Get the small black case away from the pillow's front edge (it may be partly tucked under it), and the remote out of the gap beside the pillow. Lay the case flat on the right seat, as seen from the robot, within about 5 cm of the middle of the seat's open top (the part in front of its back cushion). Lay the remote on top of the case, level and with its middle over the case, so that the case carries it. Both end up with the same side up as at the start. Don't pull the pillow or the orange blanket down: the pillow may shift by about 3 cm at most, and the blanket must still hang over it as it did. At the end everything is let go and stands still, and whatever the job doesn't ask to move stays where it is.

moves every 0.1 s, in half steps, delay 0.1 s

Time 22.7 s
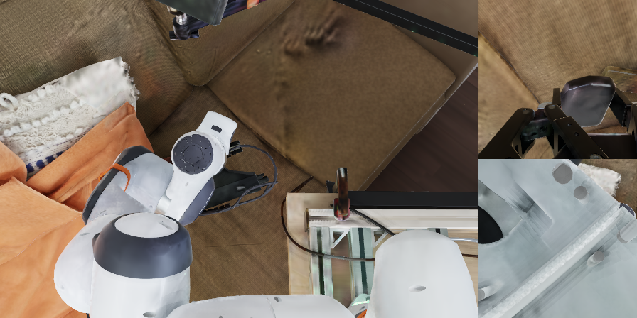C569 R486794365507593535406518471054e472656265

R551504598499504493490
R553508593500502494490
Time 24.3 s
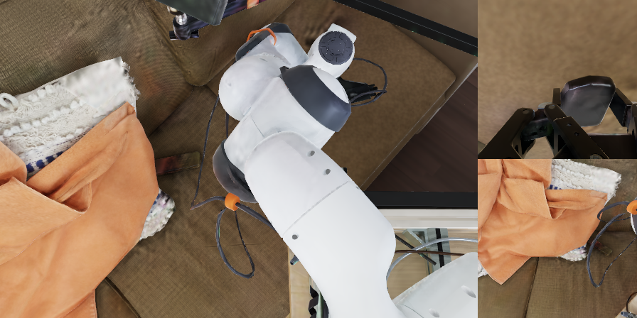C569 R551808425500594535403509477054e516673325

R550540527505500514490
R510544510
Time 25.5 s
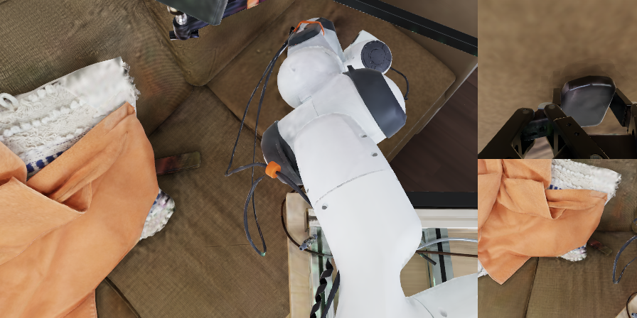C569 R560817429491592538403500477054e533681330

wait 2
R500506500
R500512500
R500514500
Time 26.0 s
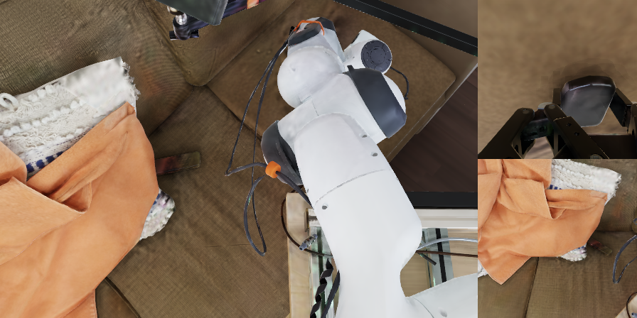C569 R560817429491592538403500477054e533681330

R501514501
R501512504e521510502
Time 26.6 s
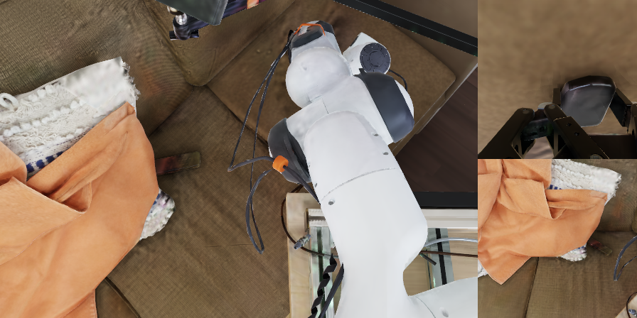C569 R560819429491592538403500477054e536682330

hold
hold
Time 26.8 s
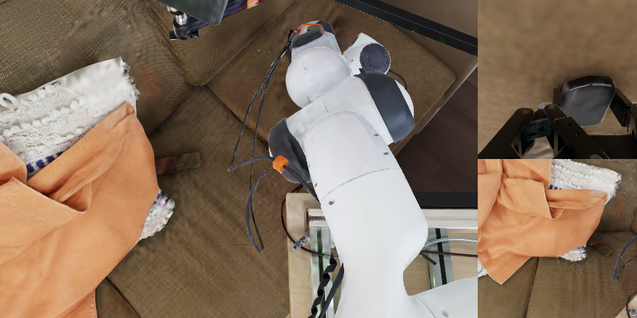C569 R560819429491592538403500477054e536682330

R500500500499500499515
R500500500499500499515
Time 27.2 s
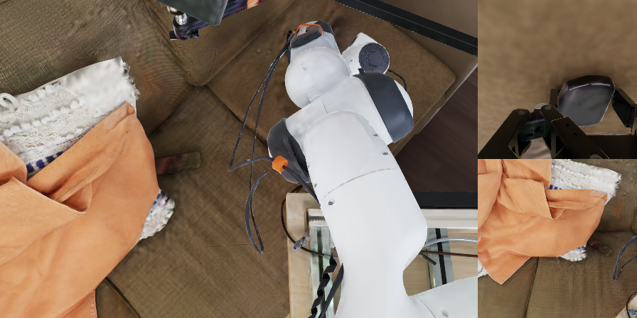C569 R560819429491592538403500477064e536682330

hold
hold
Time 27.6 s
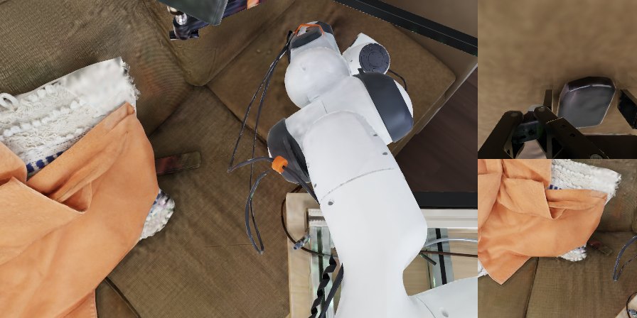C569 R560819428491592538403500477069e536682330

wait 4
R495474491502498496500
R491448481500494492500
R470440471502486482500
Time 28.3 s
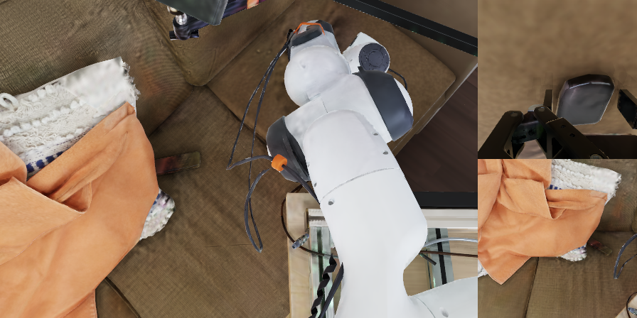C569 R560817428492592539403502475069e534679331

R454452466504480472500
R446482466507480466500
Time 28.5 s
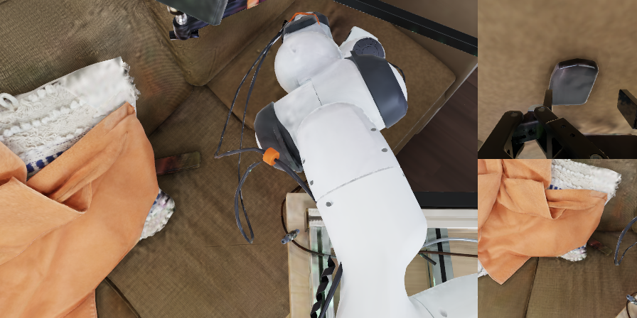C569 R557810426496592539405509469069e529671331

R447492470507480466500e448502480
R450492479508478470500e457510480
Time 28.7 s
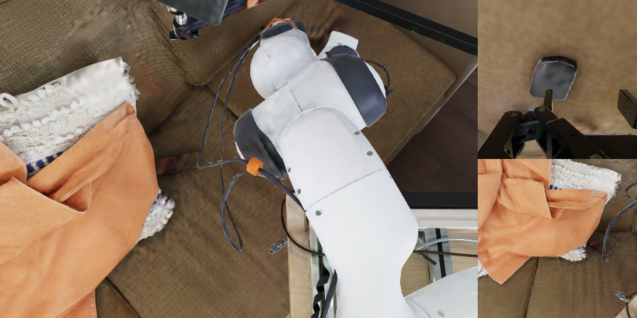C569 R550808422505591541410522462069e522670329

R454492480511476473500
R445490477512472478500
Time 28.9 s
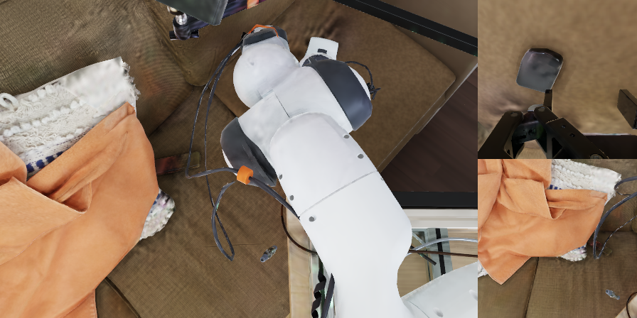C569 R545807420510589544417532455069e517671326

R436490470512468480500
R434486463509464489500
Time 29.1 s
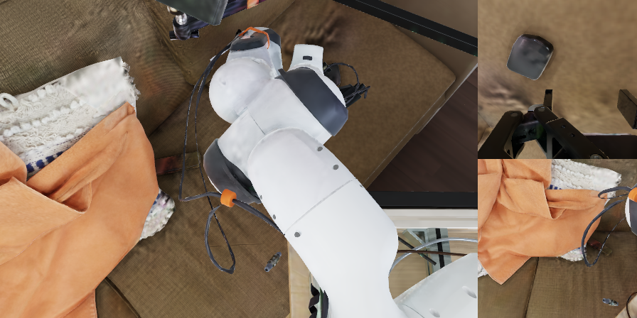C569 R539807417512586549425540447069e508673321

R444482459507464496500
R452482461503464503500
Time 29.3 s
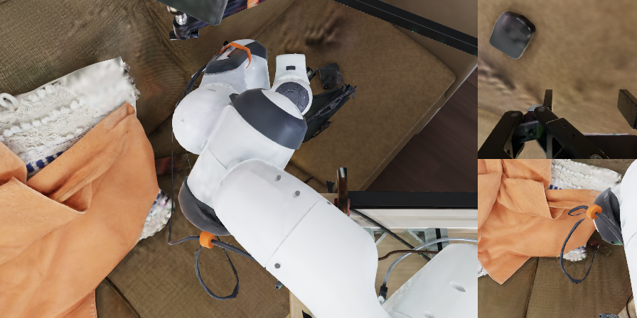C569 R531806413508585553435544439069e498674312

R446484460498462507500e461462465
R442488459496462510494e475456480
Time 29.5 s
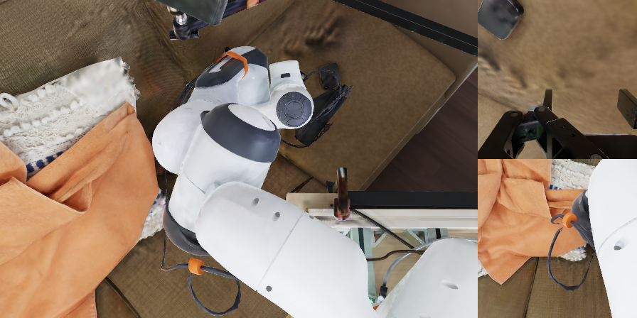C569 R525804409499584554443544430069e492672307

R443488460494464511494
R442494456491464511494
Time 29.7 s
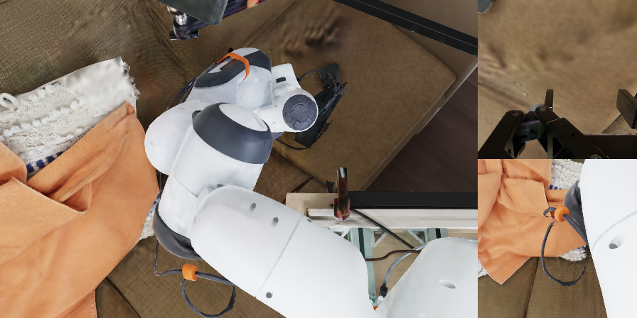C569 R518803405488585551452541422065e489667305

R436500450490464510500
R436498453488466511500e479488473
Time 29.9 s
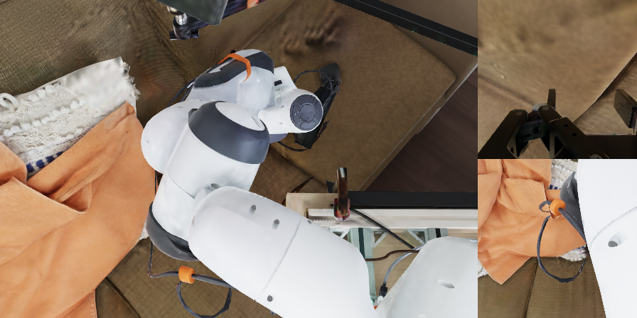C569 R512803400478586546462536415062e488664304

R438498455488466511500e482494475
R440500455486466508500
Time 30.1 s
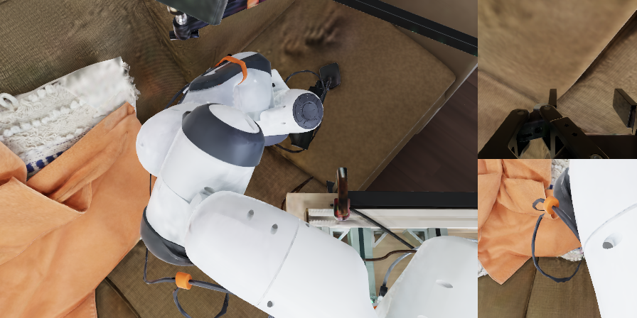C569 R504803396469586540472532409061e486663302

R439502456486466508500
R436500459483466508500
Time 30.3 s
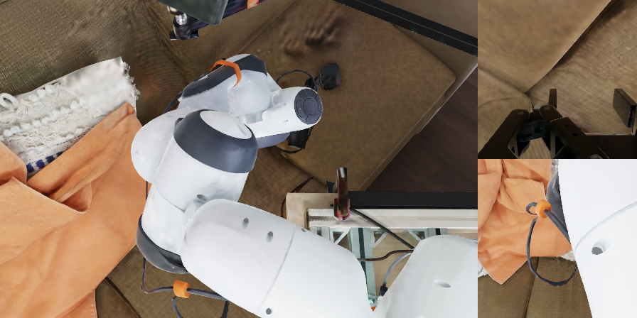C569 R497803391462587531483526405061e485662300

R437500457483466508500
R433504456483466505500e493508490
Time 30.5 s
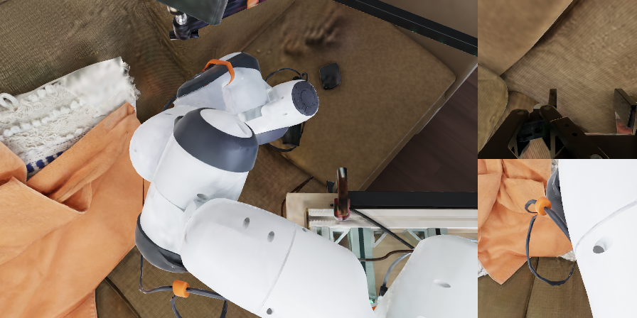C569 R490803386455587521495520402061e485661300

R429506454483466505500e492514486
R432508457486470502500
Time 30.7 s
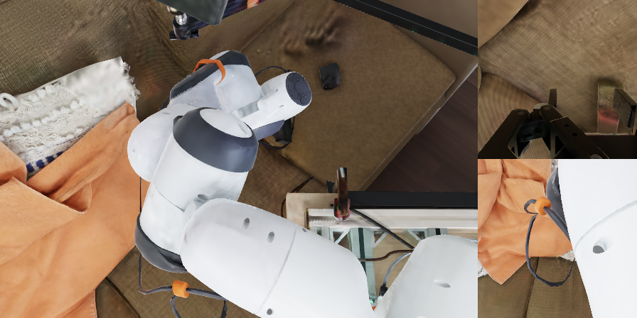C569 R483804381451586509507515401061e484661299

R439510464487474501500
R454508478490484501500
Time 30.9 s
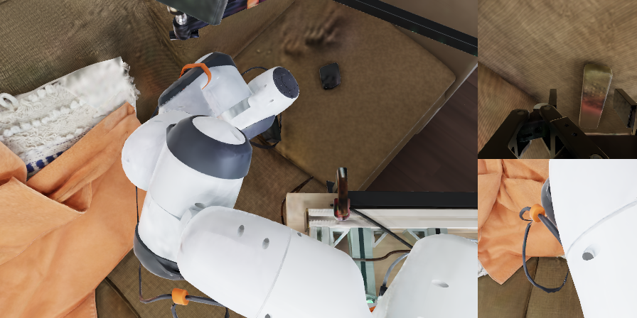C569 R475804377449586500518510402061e484663298

R468510484493492498500
R487506493
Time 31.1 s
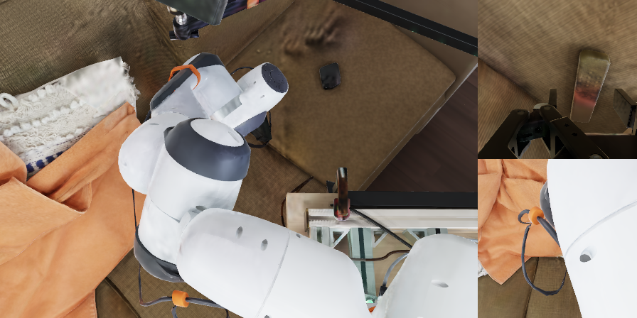C569 R470805374448585495523507403061e483664297

R497504497e503498503
R504502502e504496507
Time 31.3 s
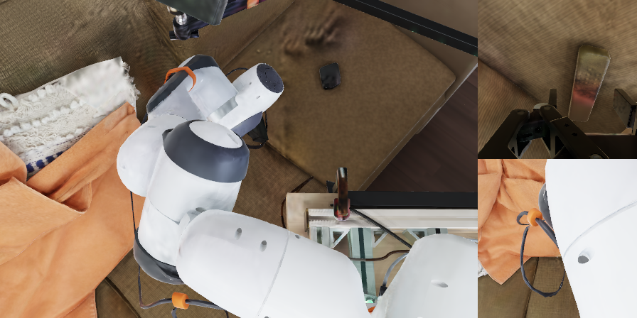C569 R469805374449586494524507403061e483664297

R504500502
hold
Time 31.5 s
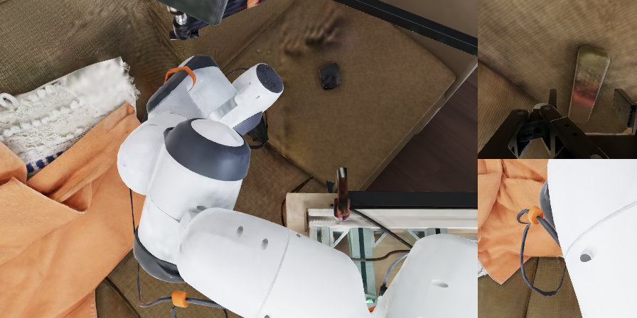C569 R469806374449586494523507403061e483664297

hold
hold
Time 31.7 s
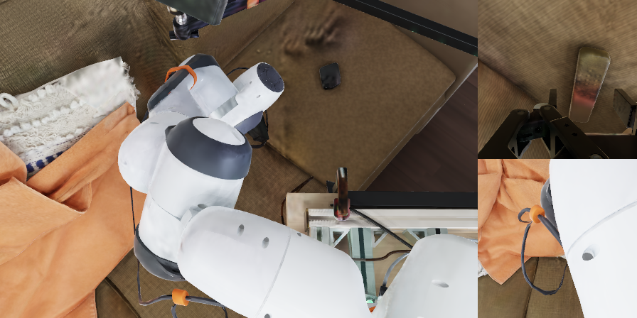C569 R469805374449586494523507403061e484664298

hold
hold
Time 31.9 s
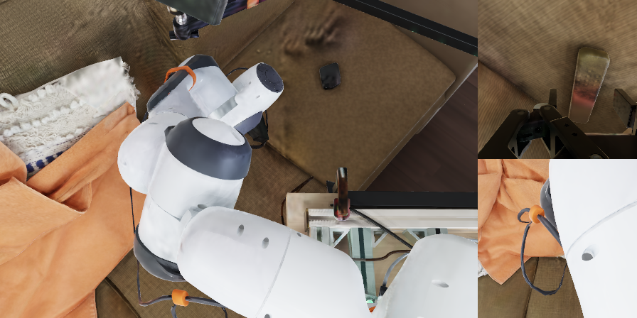C569 R469806374449586494523507403061e484664297

hold
R495520491
R489536486499502501500
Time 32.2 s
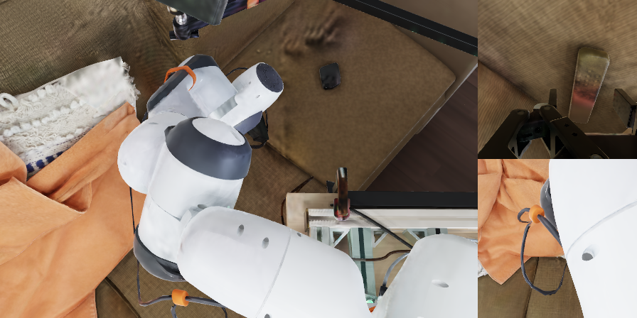C569 R469806374449586493523506403061e484664297

R488544484
R492534491500502500500
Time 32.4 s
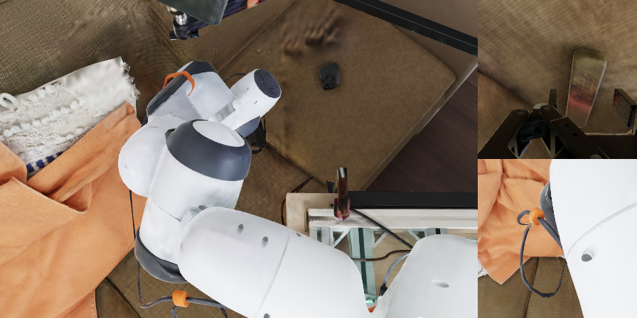C569 R468810371449586493523506403061e484666297

R494518497
R494514500e510502513
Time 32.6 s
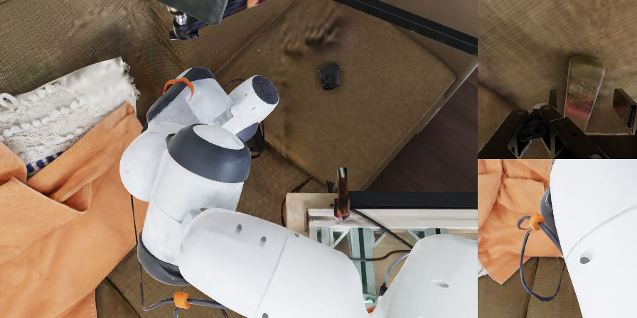C569 R467813370449586493522505403061e484668297

R497518500e511504517
R499518501
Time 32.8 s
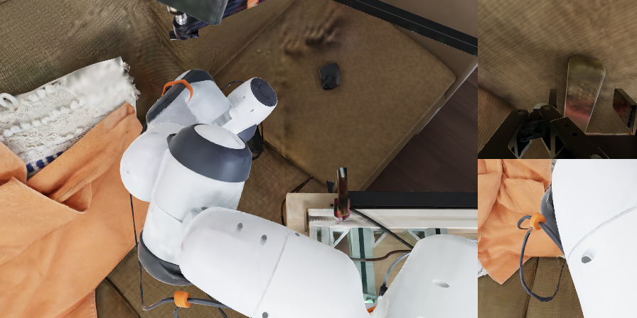C569 R467814370450586493522506403061e484669298

R499514501
R499516499
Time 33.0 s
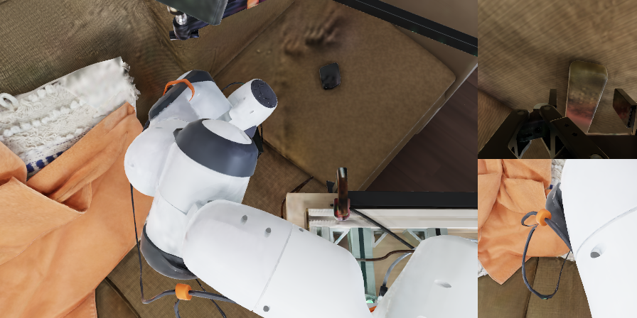C569 R467816370449586493522506403061e485669299

R497518497
R499514501
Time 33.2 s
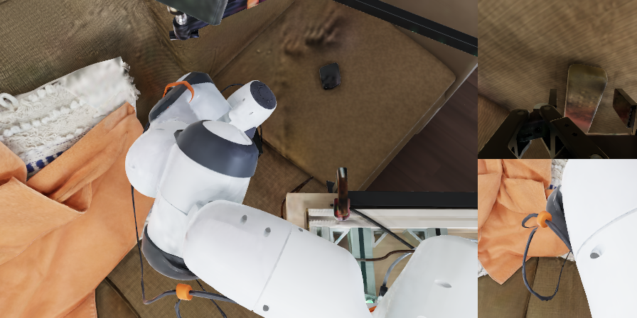C569 R466817370449586493522505403061e486670299

R499508501e508500512
Re508494512
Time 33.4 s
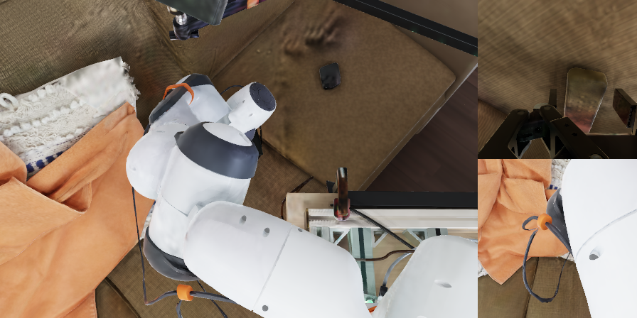C569 R466818370450586493522506403061e486671300

hold
hold
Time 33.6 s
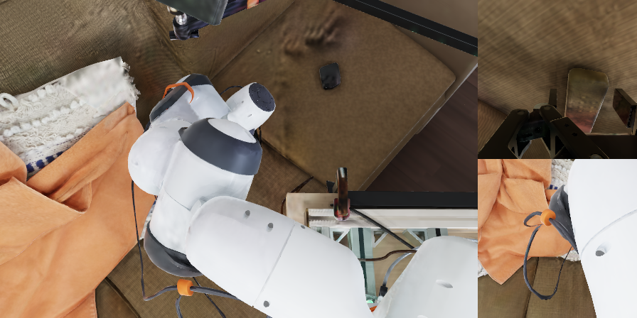C569 R466818370449586494522506403061e487671301

hold
hold
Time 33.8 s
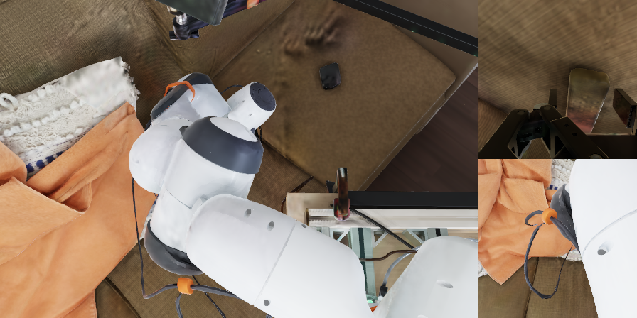C569 R466818370449586494522506403061e487670301

hold
hold
